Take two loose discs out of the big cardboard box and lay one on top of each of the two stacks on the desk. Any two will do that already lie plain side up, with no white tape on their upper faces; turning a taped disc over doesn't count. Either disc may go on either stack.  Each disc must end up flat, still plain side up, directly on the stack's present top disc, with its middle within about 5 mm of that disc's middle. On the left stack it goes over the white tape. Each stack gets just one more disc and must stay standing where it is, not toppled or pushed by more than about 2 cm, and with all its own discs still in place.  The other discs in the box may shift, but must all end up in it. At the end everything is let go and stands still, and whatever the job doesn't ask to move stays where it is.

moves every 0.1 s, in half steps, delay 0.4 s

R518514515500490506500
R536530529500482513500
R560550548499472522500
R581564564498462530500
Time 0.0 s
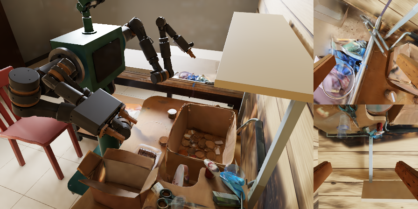C535 R480604364586539466537500593072e464637404 L558622555570568478502468405072e515644541

R586572571499458532500
R588574572499456532500
R588574570498456535500
R588572570498458535500e494508502
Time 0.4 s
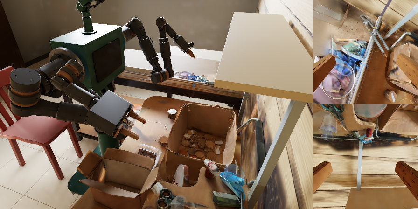C535 R490611372586548480519506598072e461641412 L558622555570568478502468405072e515644541

R588572570499458532495e502502493
R586574566497456533495
R582580568497456533500
R577580565497456533500
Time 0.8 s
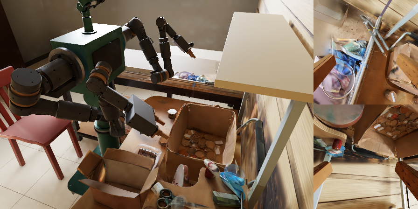C535 R510625388573568507483509598072e457645419 L558622555570568478502468405072e515644541

R572590563497466531500
R568594562497476527500
R558598560497488520494
R554598555495498517494e503496497
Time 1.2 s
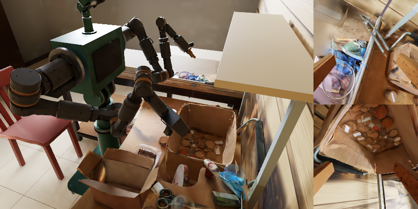C535 R531645406544585529445501583068e459643417 L558622555570568478502468405072e515644541

R540588545497500514500e505494492
R527576533498500511500
R519554523499500509500
R512538515498500507500
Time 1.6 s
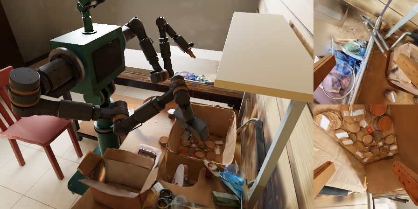C535 R546665419527591530437493577063e462639415 L558622555570568478502468405072e515644541

R505520507
R499506503
R498504501
R500504500
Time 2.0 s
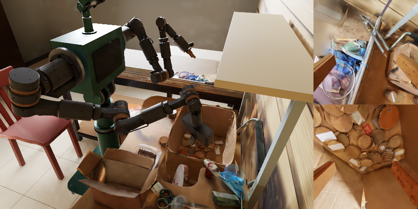C535 R550676424521593529437490577063e463638414 L558622555570568478502468405072e515644541

hold
R498504501
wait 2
R505520507
R507540514
R509564520
R512582526499498503500
R509578524
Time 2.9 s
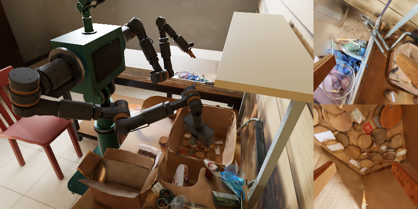C535 R552678425522593529437491577063e464637414 L558622555570568478502468405072e515644541

R508570523500498504500
R506552517
R503534509
R502516506
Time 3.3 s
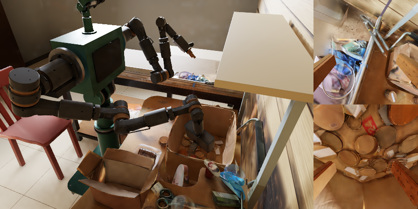C535 R554692429520594529437490577063e463638415 L558622555570568478502468405072e515644541

hold
hold
hold
R498500501
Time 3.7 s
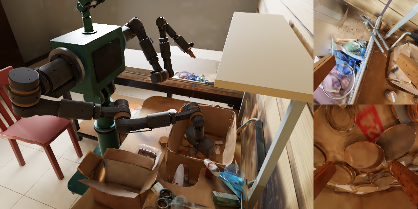C535 R556703432519594529437489577063e464636414 L558622555570568478502468405072e515644541

R498502501
R496504501
R496504501
R498504501
R498502501
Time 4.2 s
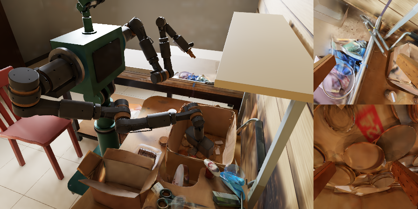C535 R556703432519594529437489577063e464636414 L558622555570568478502468405072e515644541

R501504502
R501504502
R501504502
R501504502
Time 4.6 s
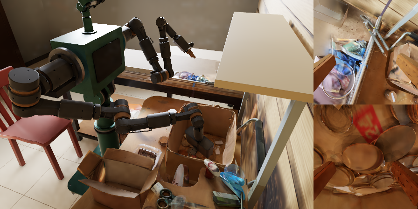C535 R555703432519594529437489577063e464637415 L558622555570568478502468405072e515644541

R501504502
R500506500
R500504500
hold
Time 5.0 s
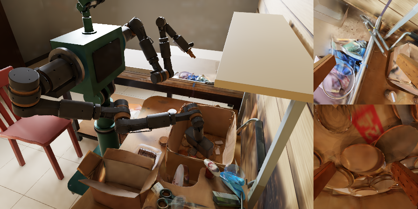C535 R555704433519594529437489577063e464637415 L558622555570568478502468405072e515644541

hold
hold
hold
R500500500500498500481
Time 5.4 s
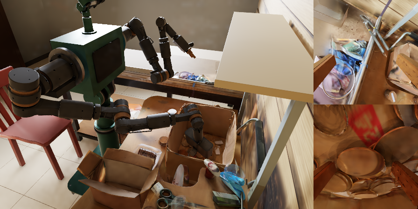C535 R555705433518594529437489577063e464637415 L558622555570568478502468405072e515644541

R500500500500498500481
R500500500500500500490
R500500500500500500495
R500500500500500500495
R500500500500500500495
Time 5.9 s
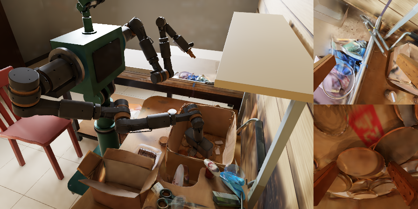C535 R555705433518594529436489576051e464637415 L558622555570568478502468405072e515644541

R500500500500500500505
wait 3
R499476498 L499508473503508501500
R497452497 L500514447507514502500
R491414480500512496500 L497526411513524506500
R481386465500520494500 L495536382515534507500e428522450
R477378461497522492500 L494540374517536506500e427520452
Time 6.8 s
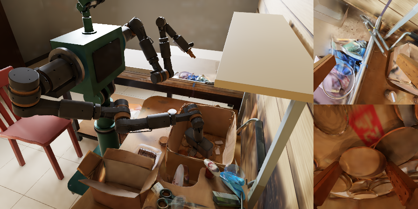C535 R555704433517594529437488576049e463637415 L558623553570568478500469405072e512645539

R477374460497524492500 L493542371516536509500
R465374468499524492500 L493540371518536508500
R452376475498526490500 L493540371518534508500
R426398506497536492500e477512542 L493540372518534508500
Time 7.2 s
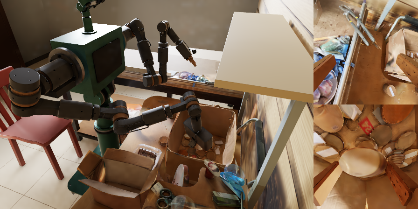C535 R552684427523594526444491583049e462640417 L558628533563573472483478404072e503649533

R401424532494544496500e460518566 L494540374518536508500
R390460555495540498500 L499546375517538506500
R386486572497536499500 L502554378519538506500
R434498548498520501500e456518544 L500532436510520505500e506488493
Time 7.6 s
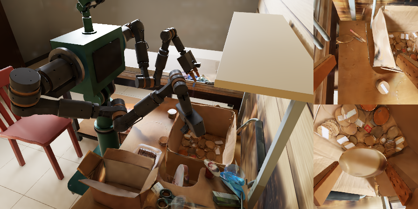C535 R541657421533593518463495593049e459640423 L557637504549580467458489410072e493650527

R442522545497522499500 L505540443510514505500
R455522527496520500500e454526521 L506534453508512504500e505492496
R485508512e496512489 L503508490e502498499
R500500496e509508478 Le502500499
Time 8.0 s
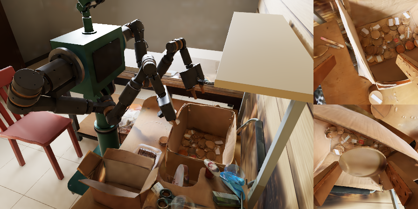C535 R519650432537593504491499600049e447645439 L557646479536587466435497424072e492648524

Re509506478 Le500500500
Re509506478 Le500500500
R457522529498520501500 L507536455508512504500
R456578531498520501500 L515578420514512508494
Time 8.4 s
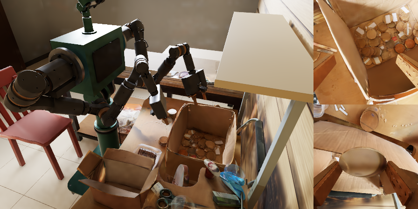C535 R512653437537593500501500600049e441650441 L558651472533589467431498427072e492646523

R485622523 L520594422514502510494
R499618503 L519584442512500508500
R508598497 L519570459511500507500
R509568497 L514552474508500504500
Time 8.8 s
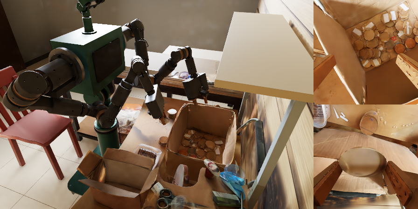C535 R509656439538592496509501600049e437653440 L559657466529590469428499431071e494645523

R504546499 L510534486
R500524500 L504516492
R496508501 L501504497
R498502505
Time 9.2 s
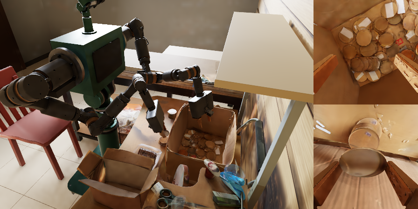C535 R510678440538592495509502600049e424662439 L563675454524594476427501431068e497640521

R500502504
R499502503
hold
hold
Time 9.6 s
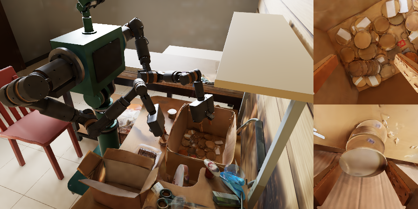C535 R511682439538593495509502600049e423664437 L564677452524594477427501431068e498639521

hold
hold
R498510501
R496520501
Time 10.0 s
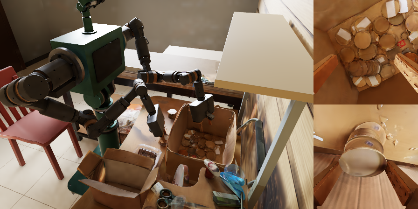C535 R510683440537593496509501600049e422664437 L564677452524594477427501431068e498639521

R496514501
hold
hold
hold
R500500500500500500514 L506518498501500502500
